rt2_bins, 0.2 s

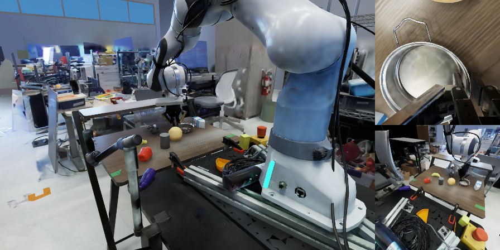R 679 -57 20, -8 -10 -99, 65 75 -13, 16. Camera -251 462 416, 79 -50 -34, -54 -84 0

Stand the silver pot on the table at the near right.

0 126 126 137 128 128 128 255
